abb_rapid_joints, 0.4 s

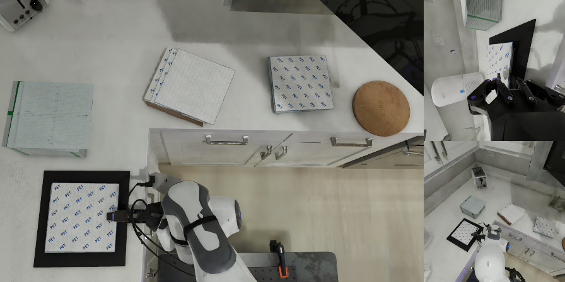R joints 0 -6 34 -154 107 126 124, 320 390 43, 2 91 -42, -1 -42 -91, 30. Camera 299 193 990, 23 -7 -97, -2 -100 6
MoveAbsJ [-0.5,-6.2,34.0,-154.4,106.6,126.4,124.1], vmax, fine, tool0;
g_MoveTo 30.3;

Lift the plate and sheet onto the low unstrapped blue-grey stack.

MoveAbsJ [0.5,-5.5,34.1,-153.8,106.7,128.5,124.3], vmax, fine, tool0;
g_MoveTo 0.3;
